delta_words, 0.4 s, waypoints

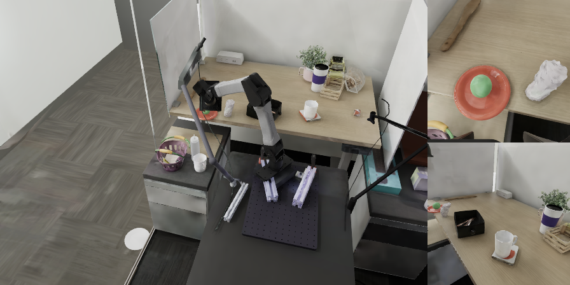R -28 1040 1462, 6 66 75, 100 -1 -7, 66. Camera 1354, -1 66 76, 100 1 0

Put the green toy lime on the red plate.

done
